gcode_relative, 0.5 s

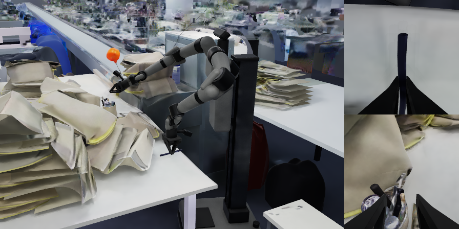R 618 -458 170, 86 -19 -47, -25 -96 -7, 36. L 283 229 32, -1 0 -100, -35 94 0, 8. Camera 443 1799 812, -10 -93 -34, -99 10 0

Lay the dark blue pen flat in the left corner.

T1 G91 G1 X1.9 Y-0.4 Z-9.9 A0.0 B0.0 C-0.1 S38.0
T2 G91 G1 X-0.6 Y1.5 Z-5.3 A0.0 B0.0 C0.0 S0.0
